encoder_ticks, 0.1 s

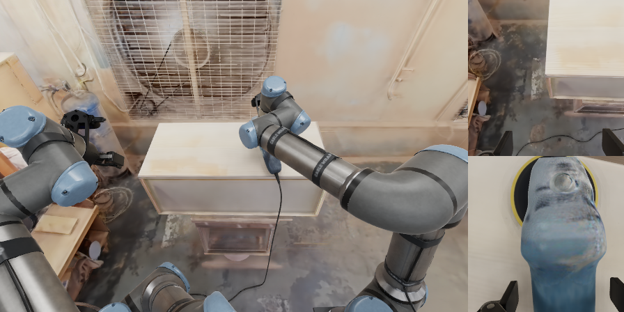R joints -58 -106 -86 -63 80 19, 657 -125 1173, 31 -1 -95, 19 -98 7, 88. L joints -45 -53 -110 -85 71 41, 373 390 1325, 48 1 -88, 0 -100 -1, 87. Camera -118 15 1861, 70 -1 -72, -2 -100 -1
1393,845,1070,1326,2963,2266,88,1538,1446,791,1079,2855,2516,87

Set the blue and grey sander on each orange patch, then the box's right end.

1390,835,1054,1354,2963,2262,88,1538,1446,791,1079,2855,2516,87
